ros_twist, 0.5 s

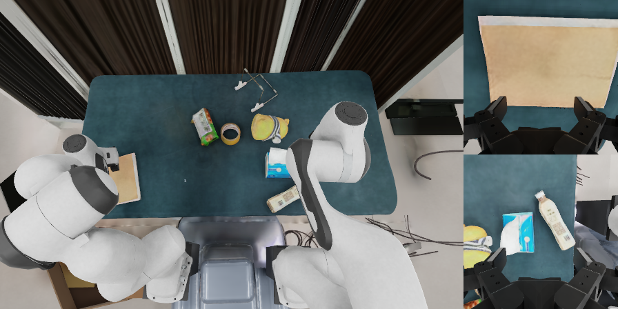R 327 -248 314, -1 0 -100, -100 1 1, 85. L 325 536 76, -2 13 -99, -95 -30 -2, 85. Camera 31 -1 1169, 34 2 -94, 4 -100 0

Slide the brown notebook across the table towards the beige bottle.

right_twist: {linear: {x: 0.000, y: 0.000, z: 0.000}, angular: {x: 0.00, y: 0.00, z: 0.00}}
right_gripper: {position: 0.085}
left_twist: {linear: {x: -0.037, y: 0.083, z: -0.034}, angular: {x: 0.01, y: 0.02, z: 0.01}}
left_gripper: {position: 0.085}
